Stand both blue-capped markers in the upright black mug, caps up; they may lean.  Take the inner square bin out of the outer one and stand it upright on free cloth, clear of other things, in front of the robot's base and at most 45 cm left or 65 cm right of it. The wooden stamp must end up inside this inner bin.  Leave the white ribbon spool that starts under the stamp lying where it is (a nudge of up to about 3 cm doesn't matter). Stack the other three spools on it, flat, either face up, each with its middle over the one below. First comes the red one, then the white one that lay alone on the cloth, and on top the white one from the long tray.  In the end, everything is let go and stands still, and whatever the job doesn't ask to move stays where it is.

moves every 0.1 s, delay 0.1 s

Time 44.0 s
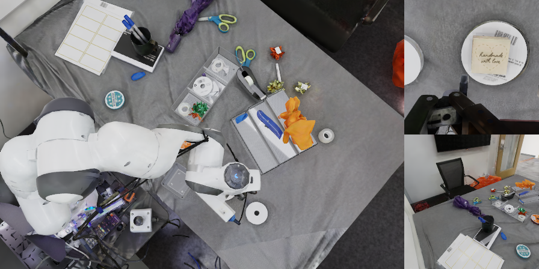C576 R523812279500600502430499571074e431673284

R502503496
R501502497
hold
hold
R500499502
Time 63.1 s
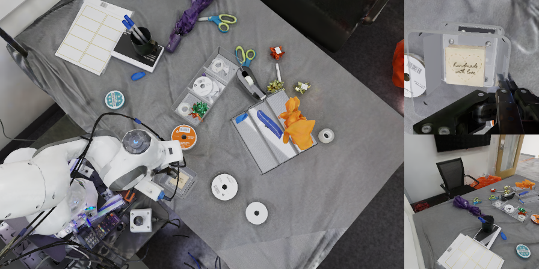C576 R470797289512599492417515554003e380659255

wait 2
R494498512
R488496523500499499498
R481494534
R476493539500499500498
R472493539500499500498
R470493538
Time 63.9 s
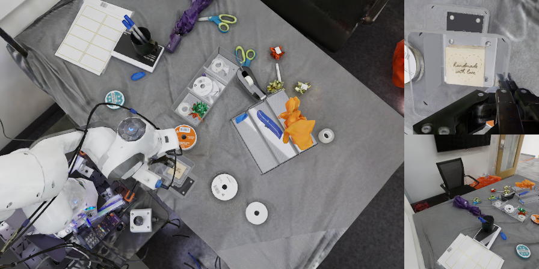C576 R467796299513599492416516551003e380659256

R469494536500499500498
R468496535
R467499533500499500498
R466501532
R466503531499500500498
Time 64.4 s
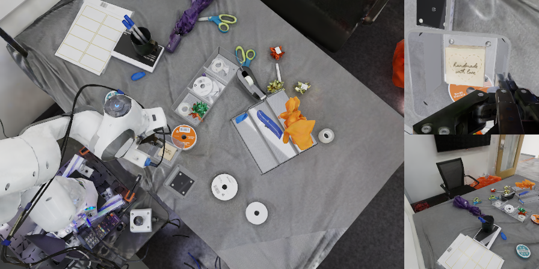C576 R457795315514599493414515548003e380659256

R465506530499500500498
R465509528
R466512528499500501498
R467514528499499501498
R468515530
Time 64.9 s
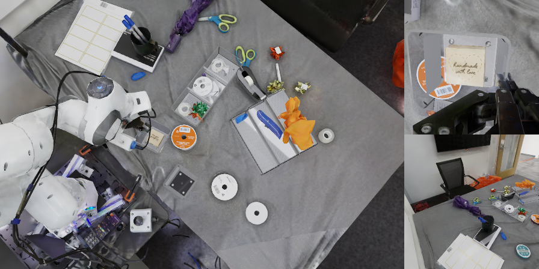C576 R445797327514599493412516546003e381659259

R471516532500500500498
R472517532501500500498
R474520531
R476522529500500500498
R480526526
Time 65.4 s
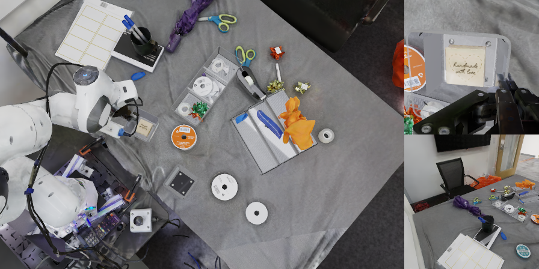C576 R434803337514599493411516543003e385658267

R484529524
R491532518
R496532512
R500525507
R502522503
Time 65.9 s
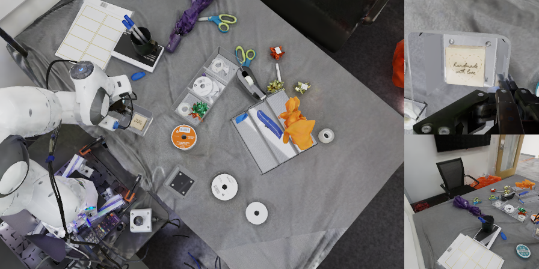C576 R428812344514599492411515543003e392659280

R503518502
R503515501
R503514500
R503512500
R503511499
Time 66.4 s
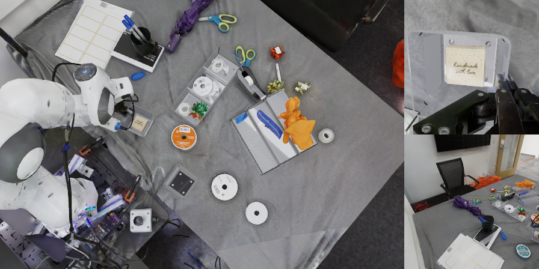C576 R427818345513599492411516543003e398661287

R502511498
R502511497
R502508498
R503505498
R504502499
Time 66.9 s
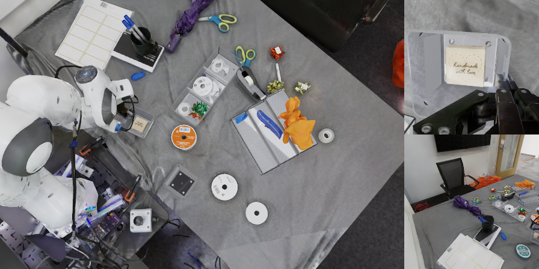C576 R427822345513599492411516543003e401662290

R504501499
R504501498
R503501498
R503501498
R501500498
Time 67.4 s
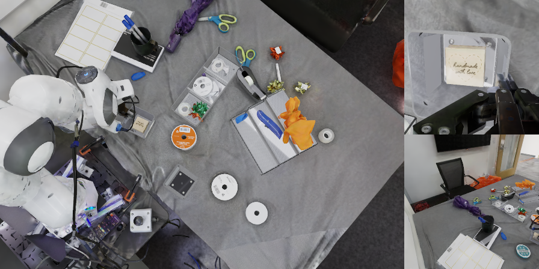C576 R428822345514599492411516543003e401662291

hold
hold
R499500498
R499500498
R499500498
R499500498
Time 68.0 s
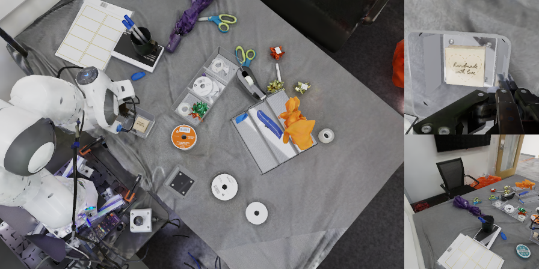C576 R428822345514599493411516544003e402662291

R499500498
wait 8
R499499499500499500522
R500499499500499500522
R500499500500499500519
R502498503501499500510
R499484501501500500531
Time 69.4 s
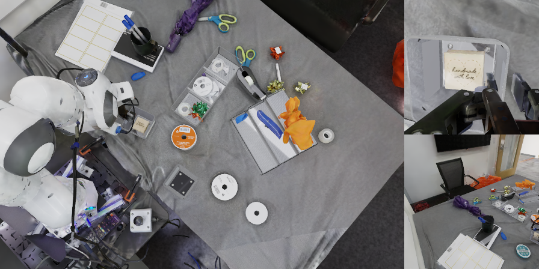C576 R427823343514599492411516544024e401662290

R495470497501500500530
R497462498503507503530
R501457499504512505524
R508464496504517507515
R512473494504519510505
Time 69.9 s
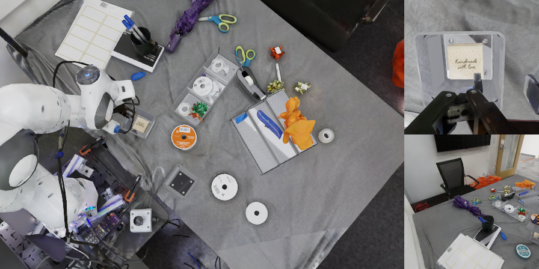C576 R428814345509599496415510552052e395660282

R515485489503520512500
R517494487503521513500
R519501486502521514500
R520504488502521515500
R523507489501521516500
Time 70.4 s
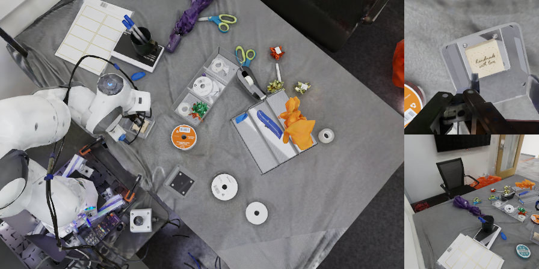C576 R437809339497600502433496575054e393658275

R527510491501521517500
R530513492500521517500
R533516492499521517500
R534518492498521518500
R534518493498521518500
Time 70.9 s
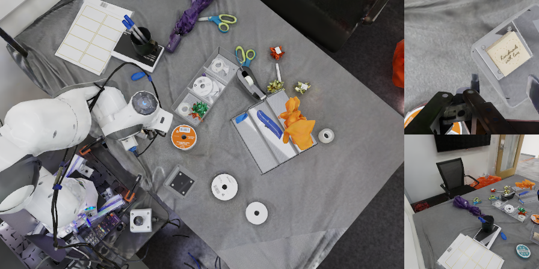C576 R447811332482598508460485590054e400660278

R535519494498521519500
R535519494498521519500
R536519495497520519500
R536519495497520519500
R536520496496520520500
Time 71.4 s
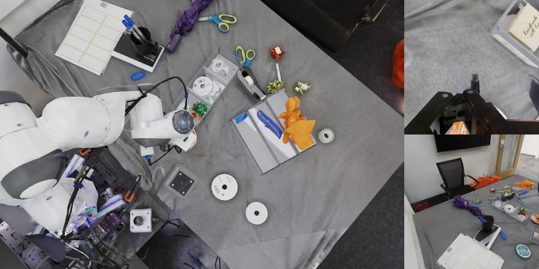C576 R460815325467594512489483598054e412664285

R536521497495521520500
R526518503496515515500
R523520505497513514500
R519520507497512513500
R518519507497511513500
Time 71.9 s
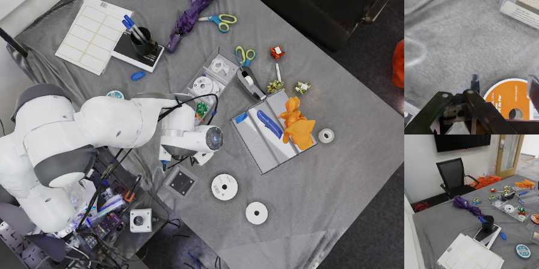C576 R471821320455588516512488599054e425671291

R517517507497510511500
R513517508498508510500
R509515510499506508500
R506514511500505507500
R504513511500504506500
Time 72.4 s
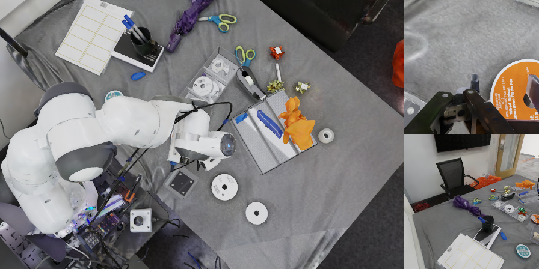C576 R476826318450585517521493597054e433677295

R503512511500504506500
R502512511500504506500
R502510512501504506500
R501508512501503505500
R501505513501503505500
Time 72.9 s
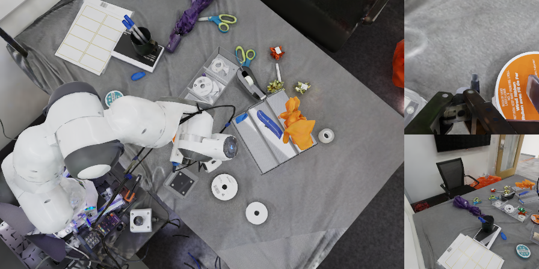C576 R477829318449584517524495597054e436680296

R500503513501502504500
R500502514502502504500
R500502514502502504500
R500503511501502504500
R500503508
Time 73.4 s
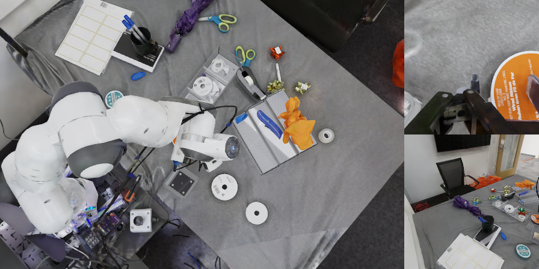C576 R477830319447583519526494597054e437682297

R500503504
hold
hold
R500498499
R500497499
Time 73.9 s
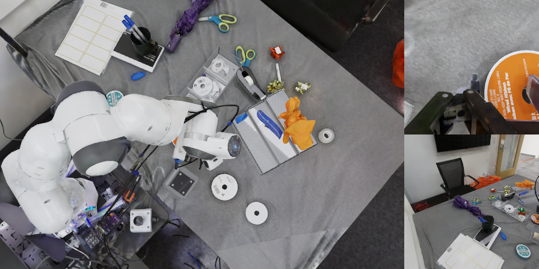C576 R477831321445581519526495596054e438683298

R499497499
R499497500
R499498500
R499498500
R499498500
R499498500
R499498500
R499498500
R498498500
R498499499
R498499499
R498500499
R498500499
R498500499
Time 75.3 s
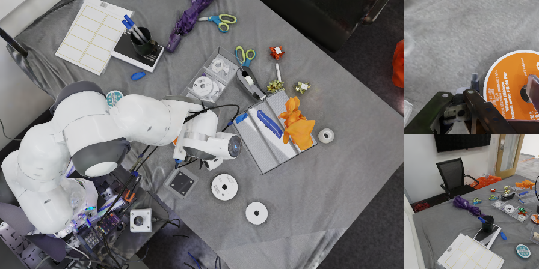C576 R477830321445581520527495596054e438683298

hold
R501503499
R503505498
R504508498
R506510497
R507512497
R508514497
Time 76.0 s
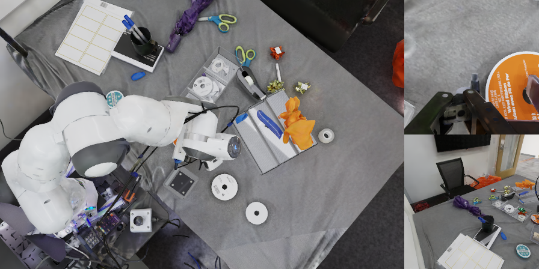C576 R477830321445581520527495596054e438683298

R508514498
R508513499
R509512500
R509511501
R509511501
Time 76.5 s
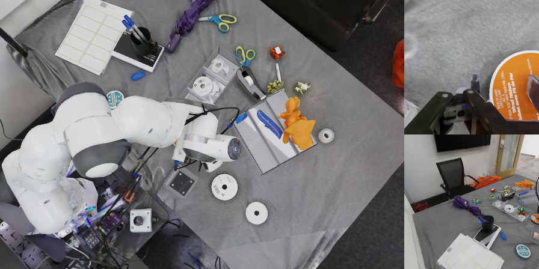C576 R477831320445581520528495596054e439684298

R508511500
R506509500
R504506500
R503504500
R503504500500500499460
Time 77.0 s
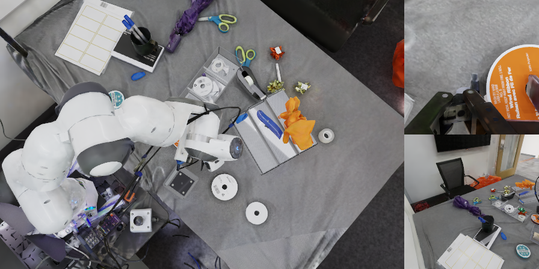C576 R478833320445581519526495596054e440685298

R503504500500500499460
R502505498500500499460
R500506495499500499460
R500506495499500499460
R500506495499500499460
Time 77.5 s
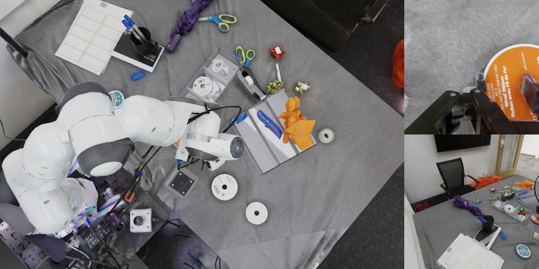C576 R479833321445581520526494596043e440685298

R498500493
R495495491
R494486490
R494476489
R494471489
R494466491
R491469493
R488475494
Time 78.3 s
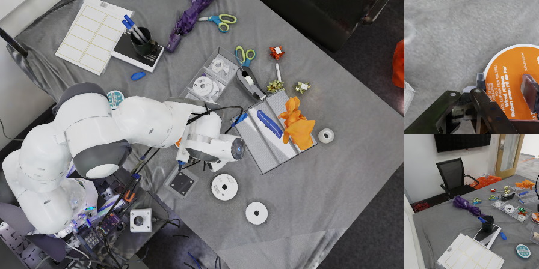C576 R481829320447582521526493596043e439683297

R486481493498500502490
R485485493498500503490
R485486493497500503490
R486486493497500503490
R489487495
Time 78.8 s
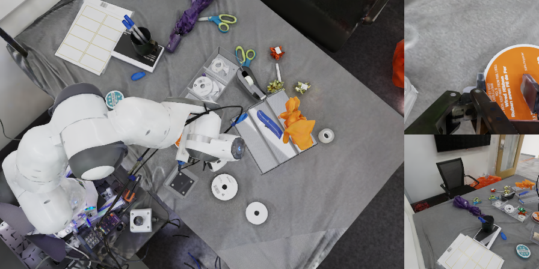C576 R480827319446582520526493596043e437681296

R492489497
R495493499
R498497500
hold
R501503500
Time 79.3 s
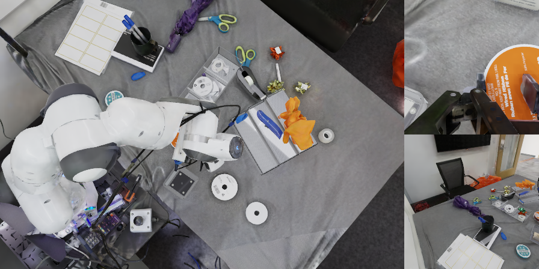C576 R477823319445582519526495596043e435679295

R502504500
R502503500
R502503500
R502503500
R502503500
R502503500
R502503500
R503503500
R503502501
R504501501
R503501501
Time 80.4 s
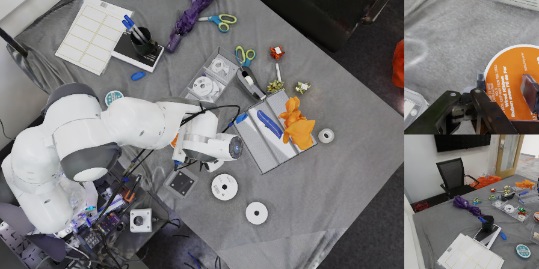C576 R477824318445581519526495596043e435679295

R502500501
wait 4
R499488497
R498476494
R507465488501501499490
R514456483
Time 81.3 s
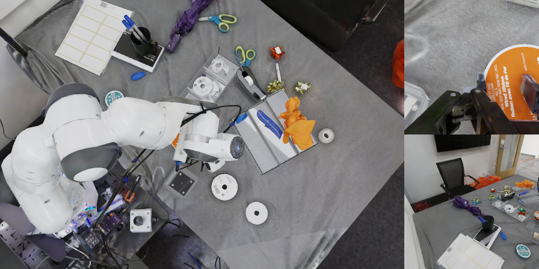C576 R479822317446582519526495596043e435679294

R520457477
R523462472
R525472468501502501490
R526480466
R526486465
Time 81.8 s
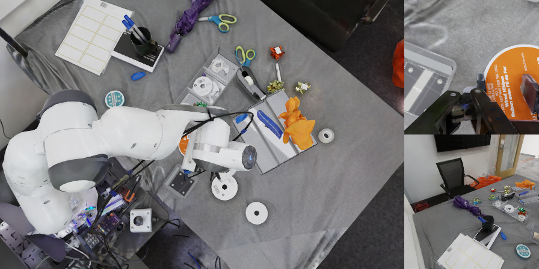C576 R488811308447583520528494596043e433676289

R528491465502500502490
R529497464
R531500464
R531503464501499501490
R531504465
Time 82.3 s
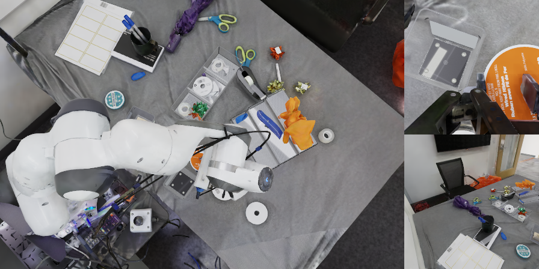C576 R499807294448582522531494595043e438678285

R530506466
R530507467
R529509468502498502490
R529511469
R527516472
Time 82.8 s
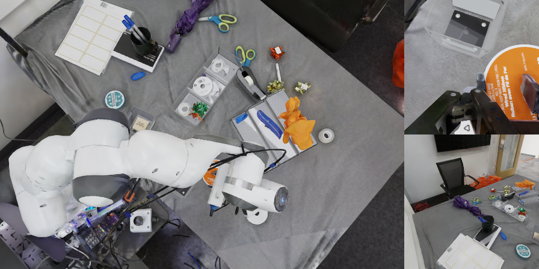C576 R510810282448583523531494595043e447686283

R526520475
R521525482
R517527490
R512522497
R508519502503500501490
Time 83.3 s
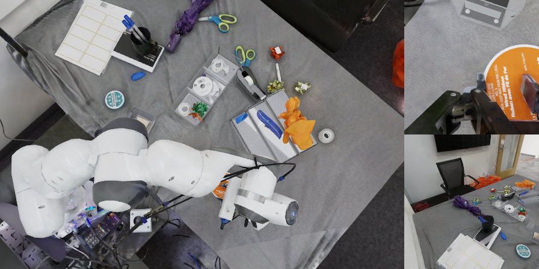C576 R517818272447582521531495595043e454695280

R506516504504500500490
R504514505504501500490
R505509506504501499490
R505508505504501498490
R506508506504501498490
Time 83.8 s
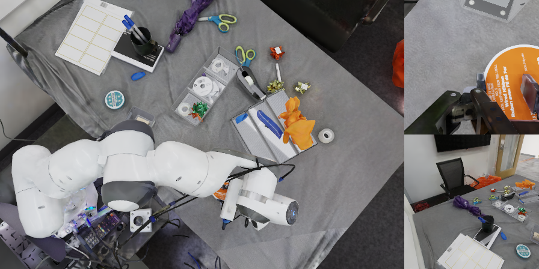C576 R517823272445581520530497595043e457700281

R506510505504501498490
R506509505504501498490
R506510505504501497490
R505511505504501497490
R505509505504501497490
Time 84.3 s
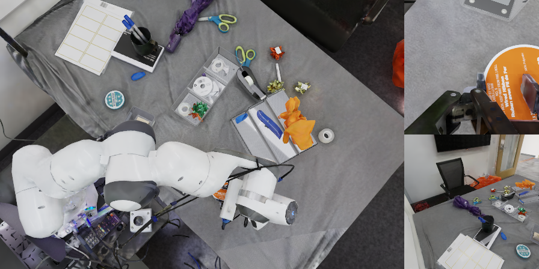C576 R516826272445581520530497595043e458701281

R505507505504501497490
R505505505504501497490
R506504505504501497490
R506504505504501497490
R506504505504501497490
R505503504503501498490
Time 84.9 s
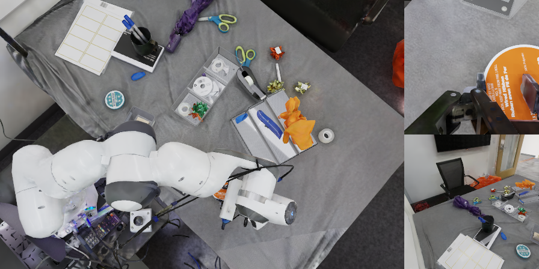C576 R517827272445581521530496595043e458702281

R503502503
R503502502
R502501502
R502501502
R502501502
R502501501
R501501501
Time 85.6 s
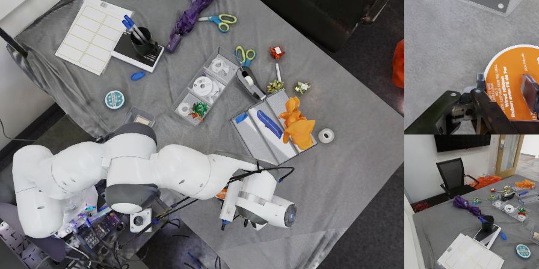C576 R517827273446581523530493595043e459702280

hold
hold
R501501500500500499514
R501500500500500500512
R501500500500500500512
R498499499500500501505
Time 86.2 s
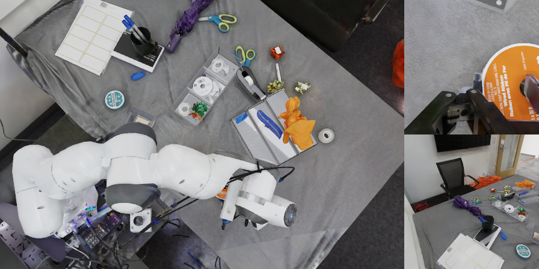C576 R518828274448582523531492595052e459702280

R493486498500500501491
R489473498500501501491
R494467497499504501494
R499462495499508501500
R506467489499514501500
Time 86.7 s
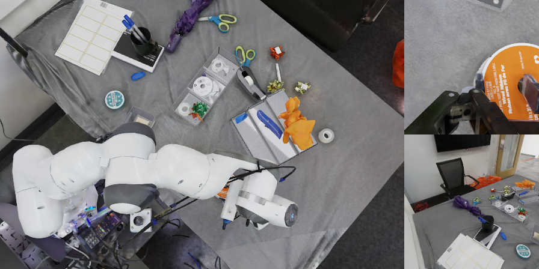C576 R520825273449583524532492595045e458701279

R511475483499518502500
R516485477500521502500
R521493473500521503500
R525498472500521504500
R528503472500520505500
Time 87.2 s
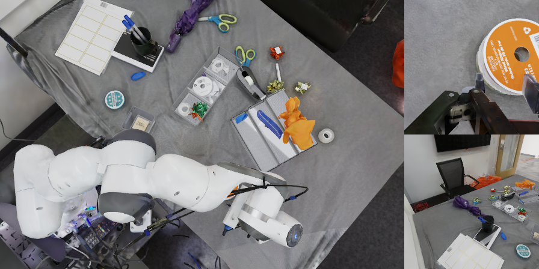C576 R528820267459585534552491585045e458700274

R530508474500519506500
R530510476500518506500
R521507483500513506500
R518508487501510505500
R515508491501509505500
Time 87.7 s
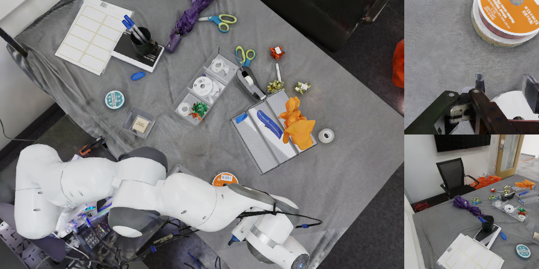C576 R539824257467584543570492571045e463709266

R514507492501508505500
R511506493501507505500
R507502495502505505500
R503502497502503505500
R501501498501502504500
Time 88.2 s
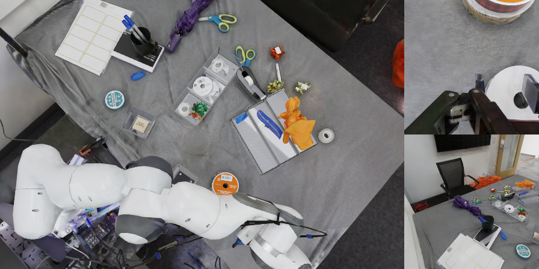C576 R544829253470583546576492564045e465716262

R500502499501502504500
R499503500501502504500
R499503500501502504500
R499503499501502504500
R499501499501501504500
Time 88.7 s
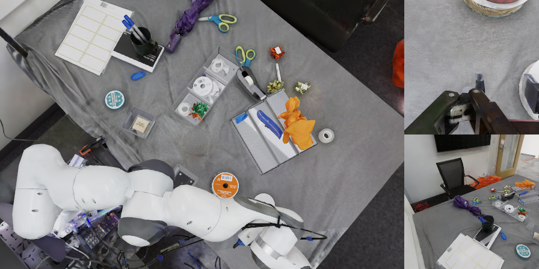C576 R545832253470583547578492563045e466720260

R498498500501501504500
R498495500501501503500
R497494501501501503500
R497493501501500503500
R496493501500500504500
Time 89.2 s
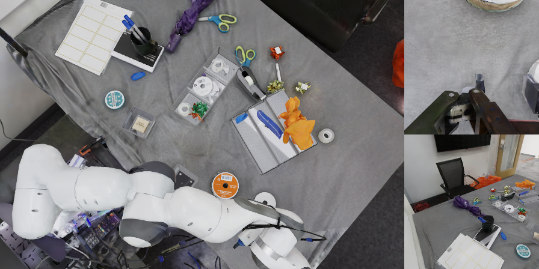C576 R545833252470583548578492562045e466722260

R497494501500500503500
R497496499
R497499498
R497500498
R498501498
